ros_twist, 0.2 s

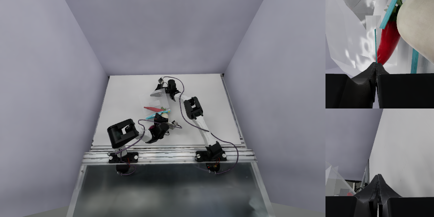R 495 118 73, 5 100 -7, 27 -8 -96, 0. L 291 65 92, 96 -11 -27, -27 -1 -96, 1. Camera -152 13 951, 50 1 -87, -1 -100 -2

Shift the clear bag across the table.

right_twist: {linear: {x: 0.018, y: -0.006, z: -0.067}, angular: {x: -0.19, y: 0.25, z: -0.11}}
right_gripper: {position: 0.000}
left_twist: {linear: {x: 0.010, y: 0.002, z: -0.010}, angular: {x: -0.28, y: 0.41, z: 0.02}}
left_gripper: {position: 0.000}
